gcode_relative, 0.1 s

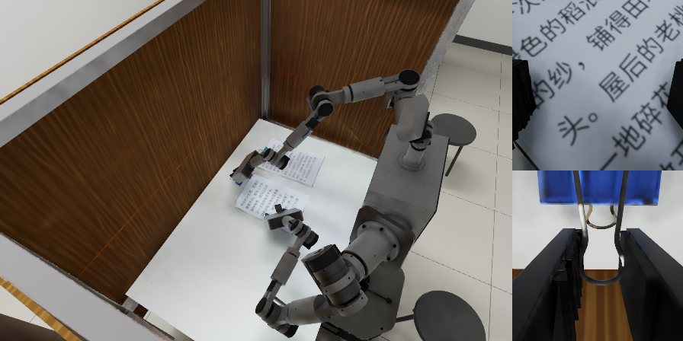R 578 -25 46, 58 0 -81, 0 100 0, 19. L 315 69 20, 43 -44 -78, -71 -70 0, 72. Camera 93 682 1207, 28 -53 -80, -89 -46 0

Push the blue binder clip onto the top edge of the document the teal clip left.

T1 G91 G1 X-0.7 Y1.8 Z0.3 A0.0 B0.0 C0.0 S18.3
